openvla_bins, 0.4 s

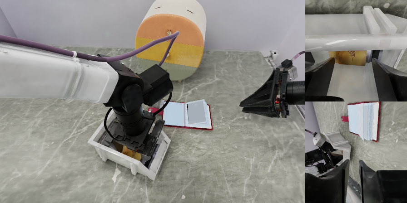R 248 8 508, -73 1 68, 54 62 57, 20. L -52 135 506, 7 57 82, 91 29 -29, 67. Camera 501, 3 -66 -75

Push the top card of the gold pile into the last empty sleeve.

128 128 128 128 128 128 58 127 129 129 128 127 128 183
